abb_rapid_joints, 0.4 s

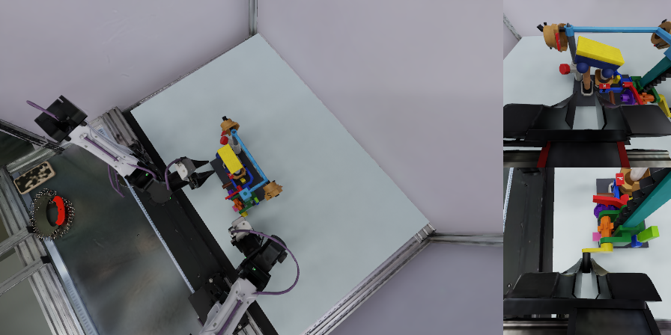R joints 14 72 27 -17 -57 -57, 188 -128 69, 4 86 -50, 100 -5 -1, 16. L joints -73 72 22 23 -69 -24, 221 103 136, 99 -4 -15, -4 -100 -1, 36. Camera 217 -169 955, 15 21 -97, 81 -59 0
T_ROB_R: MoveAbsJ [14.0,71.6,27.3,-17.5,-56.6,-56.7], vmax, fine, tool0;
T_ROB_R: g_MoveTo 15.7;
T_ROB_L: MoveAbsJ [-73.4,72.1,21.6,23.5,-69.1,-24.4], vmax, fine, tool0;
T_ROB_L: g_MoveTo 35.7;

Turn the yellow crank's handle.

T_ROB_R: MoveAbsJ [14.0,70.0,29.1,-19.7,-57.5,-56.7], vmax, fine, tool0;
T_ROB_R: g_MoveTo 0.0;
T_ROB_L: MoveAbsJ [-73.4,72.1,21.6,23.5,-69.1,-24.3], vmax, fine, tool0;
T_ROB_L: g_MoveTo 36.0;
